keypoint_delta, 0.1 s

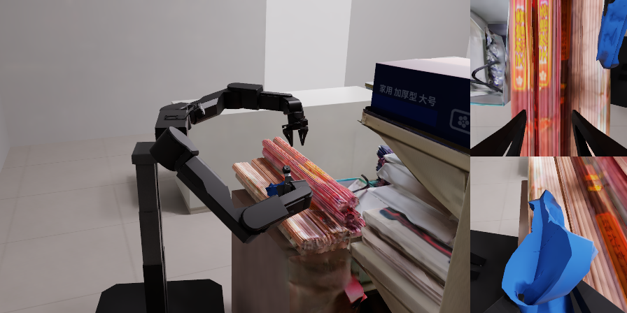R 197 760 1609, -22 57 80, 96 0 27, 28. L 277 610 1839, 12 94 -32, -95 1 -32, 50. Base. Camera 516, 0 34 94, 100 0 0

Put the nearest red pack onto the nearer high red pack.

R500511500525498509471499494 L500502500495500500503500503
